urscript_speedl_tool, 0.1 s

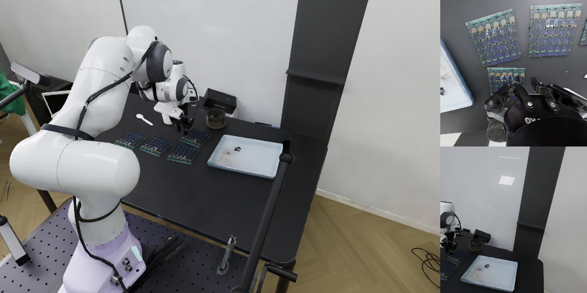R -190 822 1132, 0 100 1, -85 -1 53, 34. Camera 862, -1 63 78, 100 1 0

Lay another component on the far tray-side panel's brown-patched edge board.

speedl(in_tool([-0.011, -0.009, -0.115, 0.00, 0.00, 0.00]), a=5)
rq_move(153)
